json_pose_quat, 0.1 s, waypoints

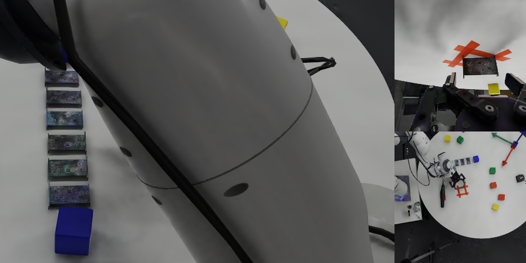R 554 -74 44, 35 -67 -66, 89 46 0, 84. Camera -121 205 701, 65 -27 -71, -19 -96 20
{"arm": {"position": [0.554, -0.074, 0.044], "rotation": [0.352, 0.474, 0.778, -0.214], "gripper": 0.084}}

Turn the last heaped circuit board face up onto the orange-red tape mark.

{"arm": {"position": [0.559, -0.078, 0.025], "rotation": [0.345, 0.472, 0.784, -0.207]}}
